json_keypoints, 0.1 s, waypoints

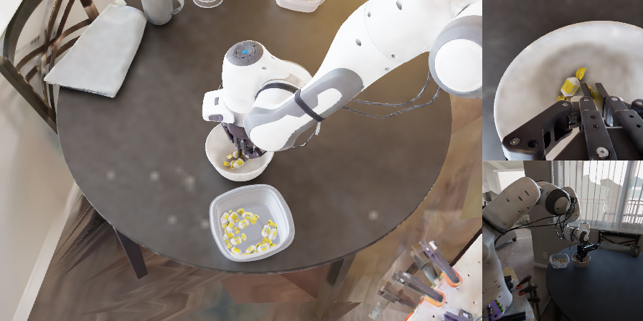R 642 109 42, -1 -1 -100, -100 0 1, 11. Camera 163 580 1082, 38 -37 -85, -69 -72 0
{"arm": {"points": [643.2, 109.8, 162.0, 657.2, 109.0, 41.9, 626.7, 109.1, 42.2]}}

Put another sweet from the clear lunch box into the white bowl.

{"arm": {"points": [642.1, 110.7, 163.2, 671.6, 110.0, 43.0, 611.2, 109.9, 43.4]}}
